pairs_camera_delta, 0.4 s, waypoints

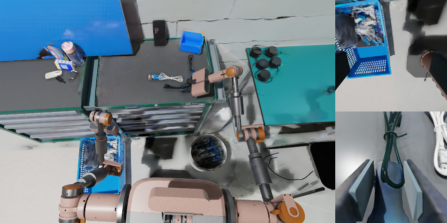R 92 -133 1086, -72 18 67, 10 -93 36, 27. L -365 147 1198, 1 43 90, 100 4 -2, 78. Camera 1863, 0 -38 -93

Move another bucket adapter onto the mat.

R: position x=+0 y=+1 z=+4 rotation rx=-0.4 ry=+0.4 rz=-0.1 grip=-27 | L: position x=+0 y=+0 z=+0
